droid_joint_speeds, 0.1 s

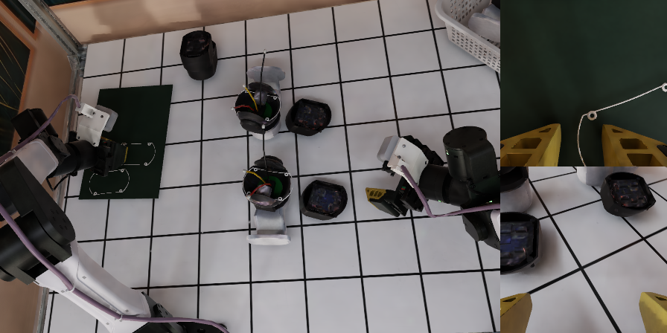R joints 25 95 32 27 -33 -27, 309 -62 58, 38 78 -50, 92 -40 7, 73. L joints 37 113 67 -23 29 52, 379 486 16, 53 -21 -82, -36 -93 0, 25. Camera -10 -20 877, 36 22 -91, 8 -98 -20

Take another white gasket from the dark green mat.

[-0.34, -0.09, 0.28, -0.60, -0.04, -0.33, 0.26, 0.00, 0.00, 0.00, 0.00, 0.00, 0.00, 0.74]
